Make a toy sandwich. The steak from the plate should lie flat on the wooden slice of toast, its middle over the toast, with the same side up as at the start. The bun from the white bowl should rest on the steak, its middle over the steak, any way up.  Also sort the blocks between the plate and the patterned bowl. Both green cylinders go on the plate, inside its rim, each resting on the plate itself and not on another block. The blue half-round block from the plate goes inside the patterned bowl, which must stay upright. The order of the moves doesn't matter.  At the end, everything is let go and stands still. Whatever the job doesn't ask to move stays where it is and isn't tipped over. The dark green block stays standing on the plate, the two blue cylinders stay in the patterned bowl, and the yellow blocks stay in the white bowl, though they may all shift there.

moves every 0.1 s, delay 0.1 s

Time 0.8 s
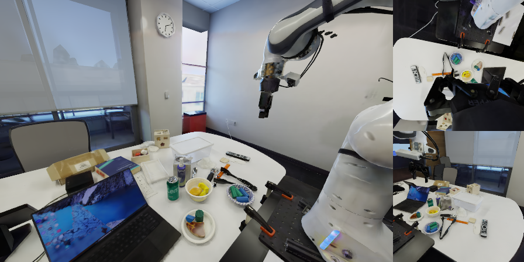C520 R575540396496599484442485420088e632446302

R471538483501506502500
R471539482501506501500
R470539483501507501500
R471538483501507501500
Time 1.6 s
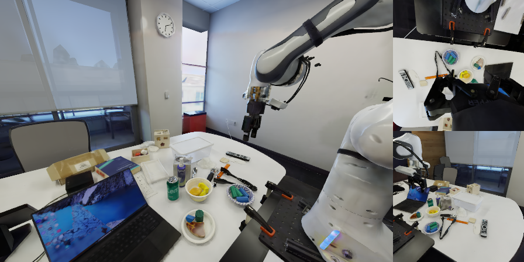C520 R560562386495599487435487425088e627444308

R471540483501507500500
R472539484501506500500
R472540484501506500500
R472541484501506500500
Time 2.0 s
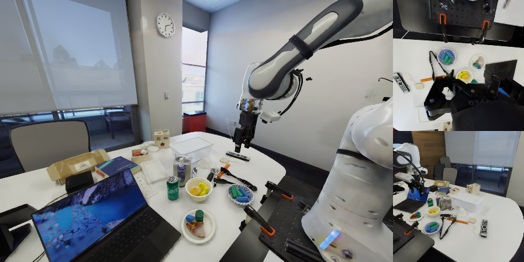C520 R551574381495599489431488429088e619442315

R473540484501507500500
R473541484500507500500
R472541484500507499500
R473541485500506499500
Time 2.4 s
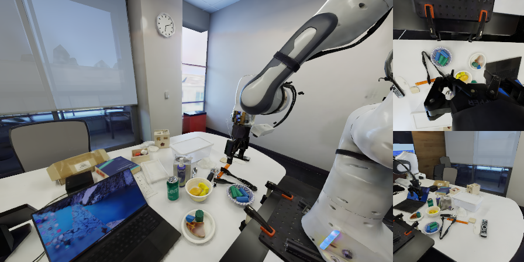C520 R544585376494599490427488432088e608440323

R472542485501506499500
R471542486501506499500
R471541487501506499500
R470541487501506499500
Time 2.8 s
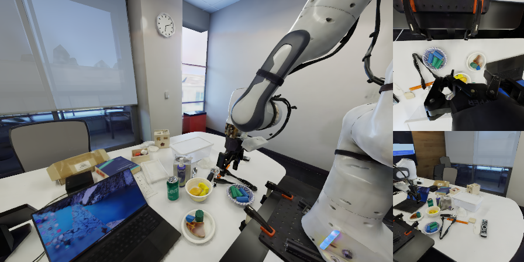C520 R538595371494599491425489435088e597441330

R469542488501506499500
R469542488501506499500
R469543488501506499500
R469544488501506499500
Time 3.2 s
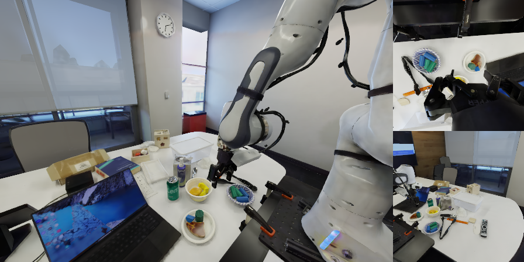C520 R529607366495600492421491440088e579447336

R470543489501505499500
R469544488501506499500
R469544488501506499500
R469543487501506500500
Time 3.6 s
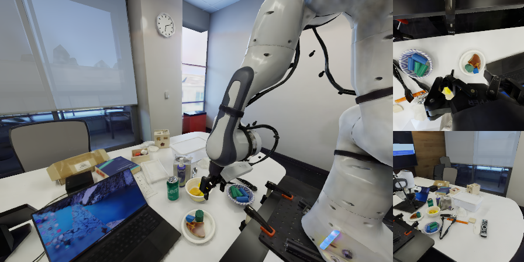C520 R523617362495600493419492442088e567453340

R470543487501506500500
R473541488500505500500
R476536491500505500500
R478531493501504500500
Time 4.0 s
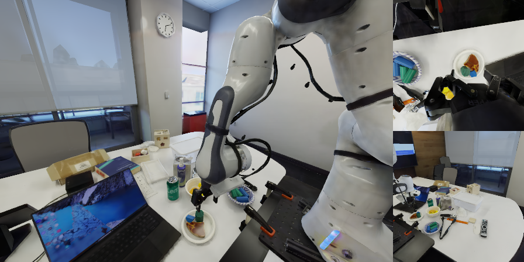C520 R516628358496600493417493445088e555462343

R483522496501504500500
R485518496501503501500
R488515497501503501500
R490513498
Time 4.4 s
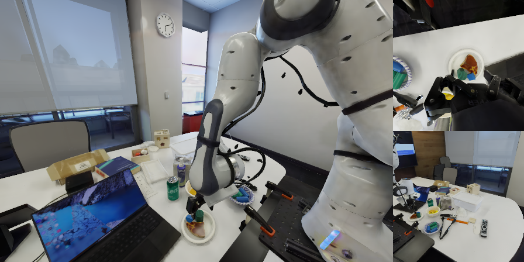C520 R512635356496600493416493446088e549469345

R492512498
R492510498
R492510498
R492509498
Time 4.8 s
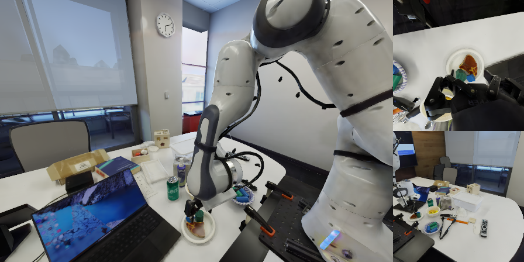C520 R511639355496600493416493446088e546472346

R493508498
R494505498
R495503499
R496501499
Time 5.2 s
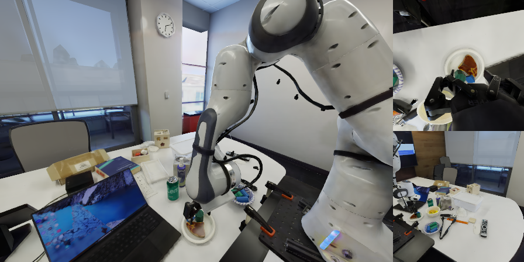C520 R510641354496600493416493446088e545474346

R496500500
R496499500
R497499500
R497499499
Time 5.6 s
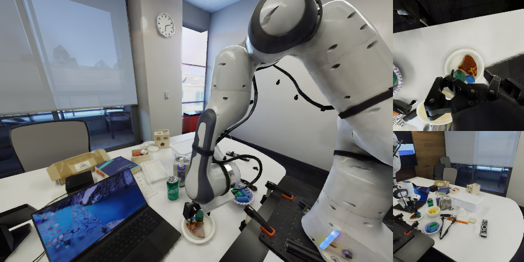C520 R509641355496600493416493447088e544475346

hold
hold
hold
hold
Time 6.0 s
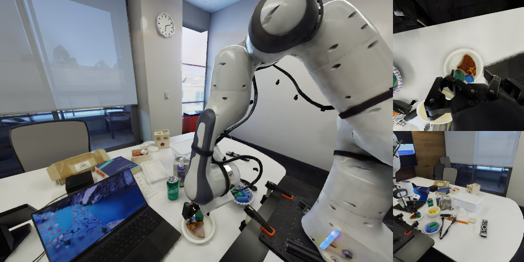C520 R508641354495600494415493448088e544475346

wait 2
R499511501499501499500
R498521501498502499500
R498530500498502499500
R498536499
R499534499
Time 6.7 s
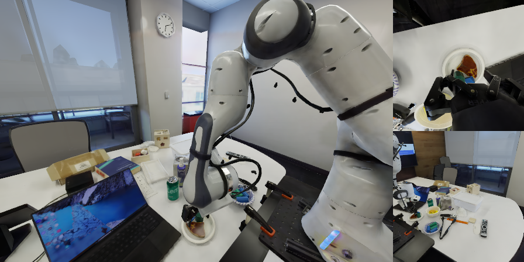C520 R508645354496600493414493449088e542478347

R500529499
R499519500
R498510501
R497504501
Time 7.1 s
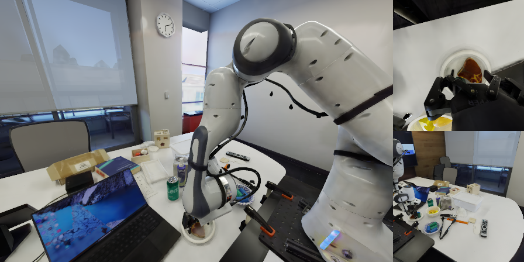C520 R509653353497600493413494451088e539486350

R497500501
R498499501499498500460
R500499501499498500460
R501499501499498500460
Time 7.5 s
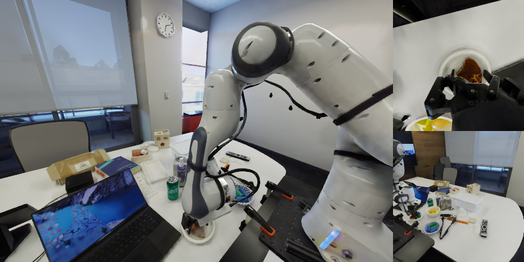C520 R508654353496600493413493451081e538487350

R501499500499498500460
R502500500499499500460
R502500499499499499460
R502500498499499499460
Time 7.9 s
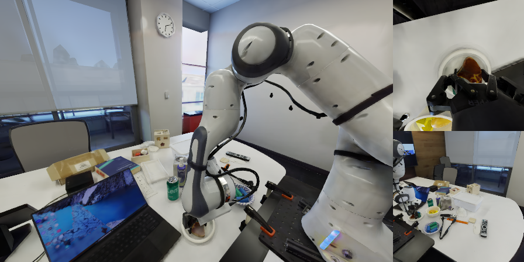C520 R508654354496600492414493450073e539487351

R502500498
R502500498
R502500498
R502500498
R505493495
R508486492
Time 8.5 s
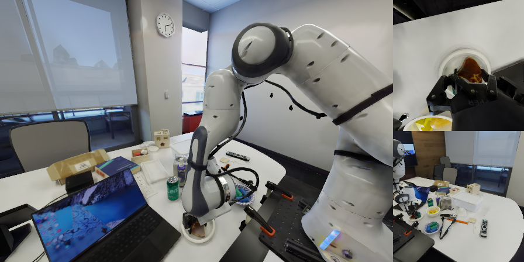C520 R508654354496600492414493449073e539487351

R510479489
R510472488
R507462490
R505455493
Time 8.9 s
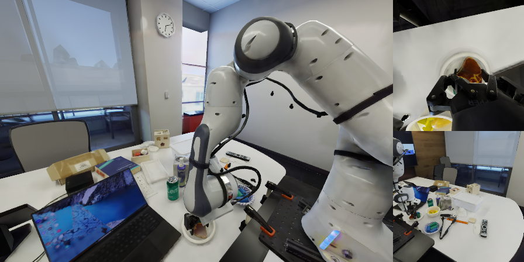C520 R510651351497600491415493448073e540484350

R502449497502503501490
R500446501502504500490
R501457502502504500490
R502469502502504500490
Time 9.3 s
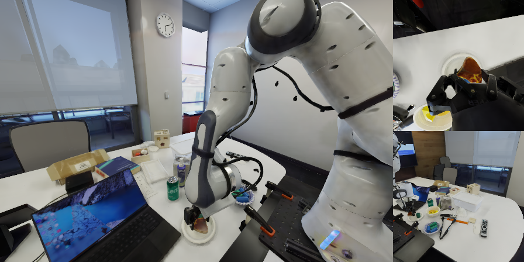C520 R510641350497599490416492447073e544475346

R503481501502504500490
R505490501502504500490
R504494502502504500490
R501495501501503500490
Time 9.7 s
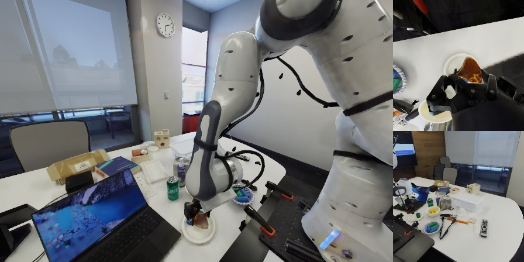C520 R510636350497600491415493448073e547469342

R499495501
R498496501
R499498501
hold
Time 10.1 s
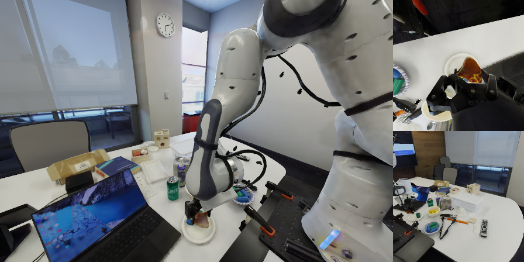C520 R510635350497600492414493450073e548468341

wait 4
R503501509
R507501518500501500490
R512501531500503500490
R517501541500504500490
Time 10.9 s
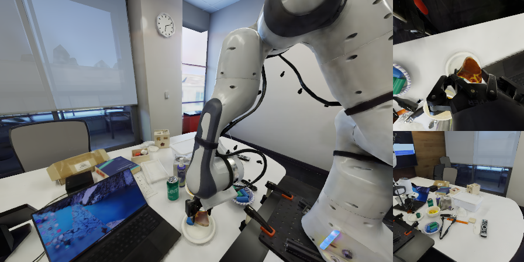C520 R511634354497600492413494452073e549468343

R518501545500504500490
R519501547500506500490
R518501546500508500490
R515501543499508501490
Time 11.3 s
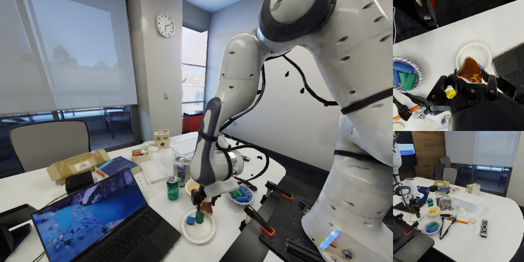C520 R518634368497600494408495460073e552468349

R514502543499509501490
R513502545499510501490
R512502545499510500490
R512503545499510500490
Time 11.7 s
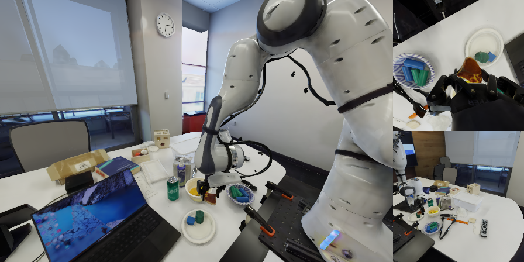C520 R523634379496600495405495470073e555468354

R511504546499510500490
R511505544499511501490
R511506546500512500490
R512508546500513500490
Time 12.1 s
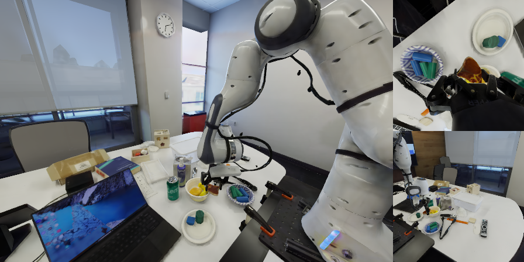C520 R528633394496600496402495483073e557468359

R512509546500513500490
R512511546499513500490
R513512547499513500490
R513512547499513500490
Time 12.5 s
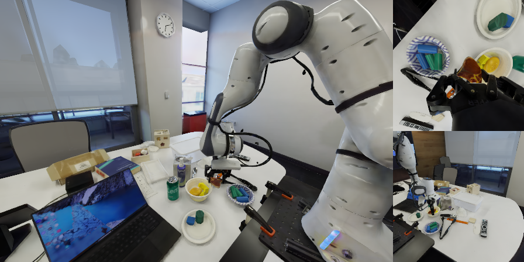C520 R533633406496600497400495496073e559470363

R513513548499513500490
R513513549500513499490
R513513548500513499490
R513514549500513499490
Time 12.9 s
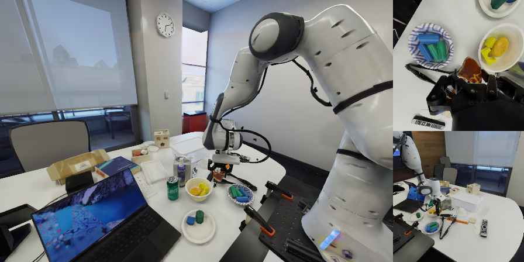C520 R538633420496600498401496509073e561472367

R513515549499513499490
R514515548499513499490
R515515550499513499490
R516516551500513499490
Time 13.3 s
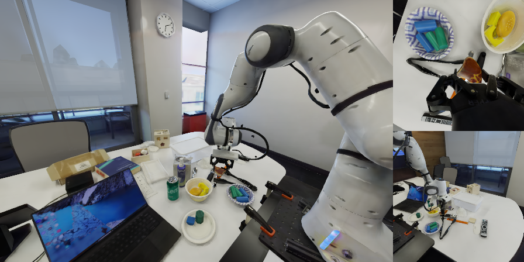C520 R543634432496600499403496523073e561476370

R515516550500512499490
R516517550500512499490
R516518550499513499490
R516518549499512498490
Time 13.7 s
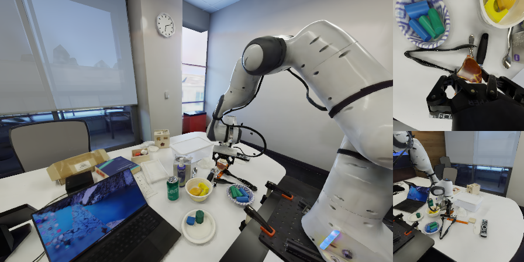C520 R547634444496600500406496534073e561480374

R517518550499512498490
R517519551499512498490
R517519550499512498490
R518520551499512498490
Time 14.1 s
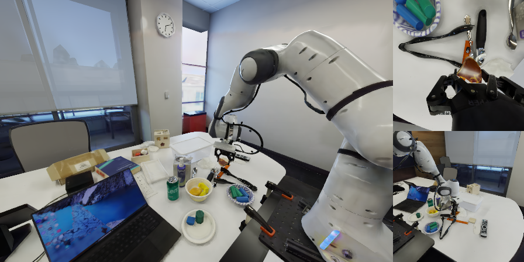C520 R552635457496600500412497547073e562485379

R519521552499512498490
R519521550499512497490
R519523551499511497490
R519524551499510497490
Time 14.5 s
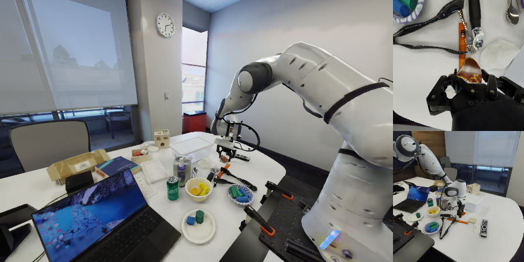C520 R557637471496600500419497559073e564493384

R519525549499509497490
R515523536499506497490
R514524532499504497490
R512524528499502497490
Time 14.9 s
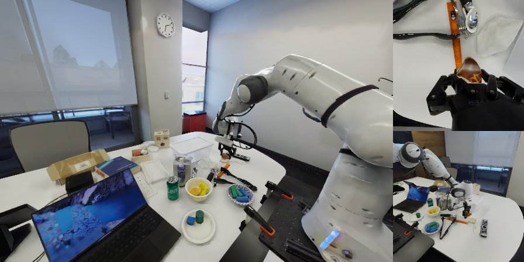C520 R561639483496600501425497567073e566501389

R511523526499501497490
R511522523499501497490
R511523518499500497490
R510524515499499497490
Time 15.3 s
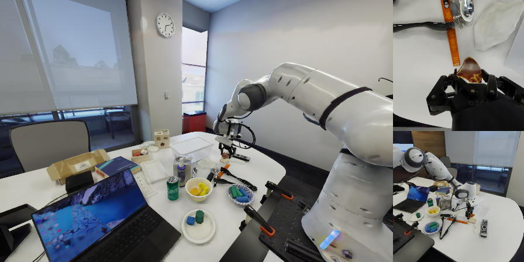C520 R563641489496600501427497569073e568508392

R508524511499499497490
R508523510499499497490
R508523509499499497490
R508522508498499497490
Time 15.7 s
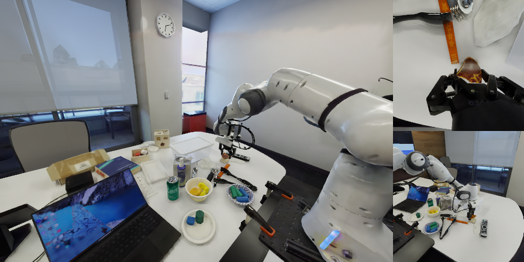C520 R564644492497600501428497569073e570512393

R508521508498499498490
R508519506499499498490
R508517504499499498490
R506515502499499498490
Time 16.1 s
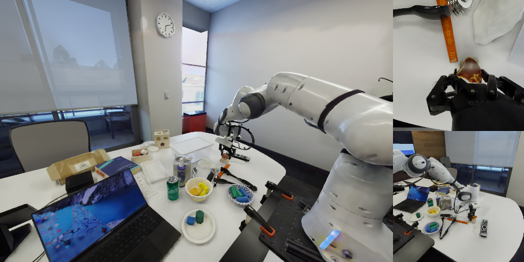C520 R564646494497600501428497569073e571516394

R505514501499498498490
R505513500499498498490
R505513500498499498490
R505512499
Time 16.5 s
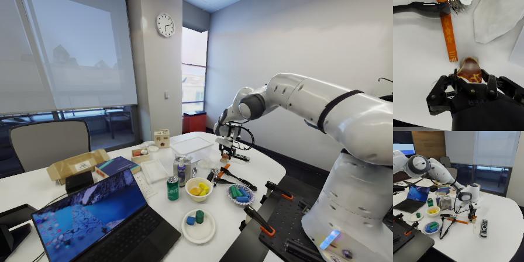C520 R565647494497600501427497569073e571517394

R503509500
R500505501
R498501501
R497499500
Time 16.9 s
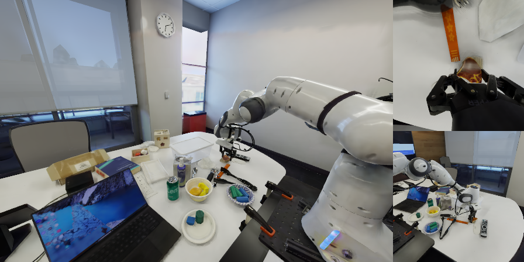C520 R566650494499600500427499568073e572520395

R498498499
R499498499
R500498498
R500498498
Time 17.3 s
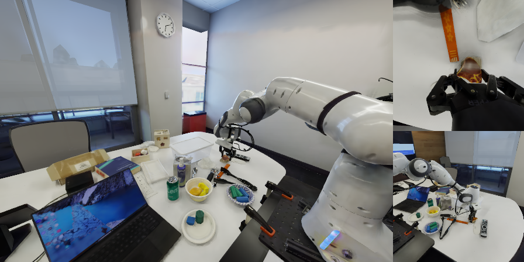C520 R566650495498600500427499568073e572520395

R500498498
R500498498
R500498498
R500498498
R500498498
R500498498
R501498498
R501499498
R501499498
R501500498
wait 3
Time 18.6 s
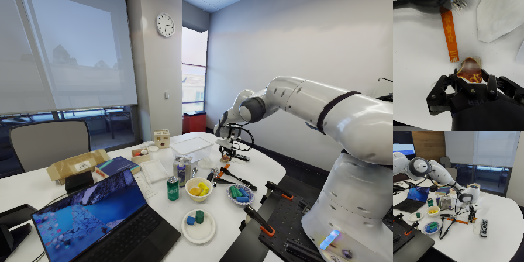C520 R566650494498600499427499569073e572520395

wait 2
R499503500
R498506500501499499490
R498509499
R499513499
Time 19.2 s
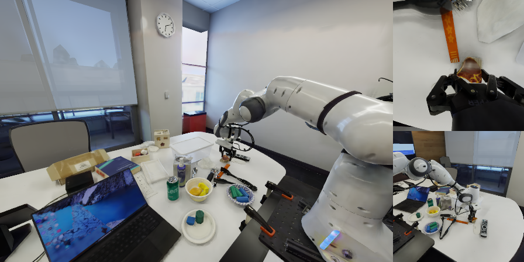C520 R565650494498600499427499569073e572520395

R500511500
R501510502
R502508504
R502507505
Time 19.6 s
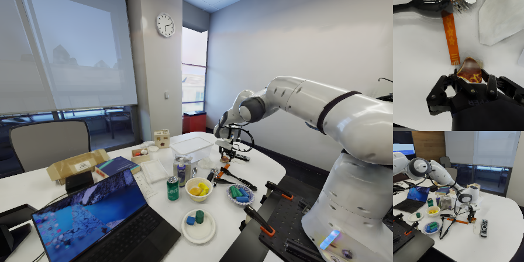C520 R565651492498600498427500569073e572520395

R501507506502499499514
R501507506502499499514
R501507506502499499514
R501506505502499499507
